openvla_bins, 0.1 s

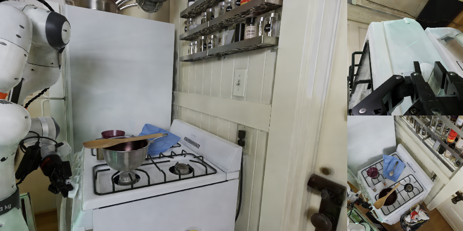R -378 269 686, 69 53 -49, -51 84 18, 25. Camera 340, 4 -99 -16

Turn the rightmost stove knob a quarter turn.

128 128 128 123 123 125 71
